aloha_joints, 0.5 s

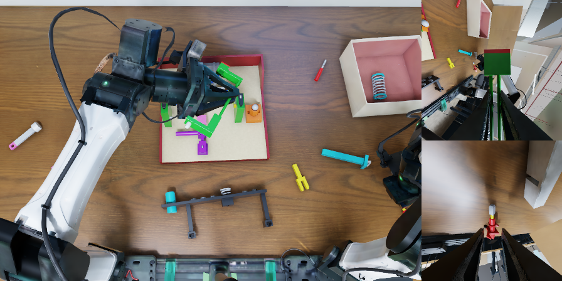R joints -33 96 54 -55 26 -48, 158 -448 57, -34 -31 -89, 32 -93 20, 30. L joints -19 89 81 -35 64 -60, 310 -13 319, 2 -95 -31, 19 -30 93, 16. Camera 24 27 900, 32 0 -95, 0 -100 0
[-0.334, 1.557, 1.412, -0.615, 1.123, -1.046, 0.17, -0.581, 1.672, 0.938, -0.959, 0.462, -0.830, 0.32]

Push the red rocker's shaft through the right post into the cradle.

[-0.334, 1.557, 1.412, -0.615, 1.123, -1.046, 0.00, -0.628, 1.701, 0.860, -0.834, 0.470, -0.890, 0.32]
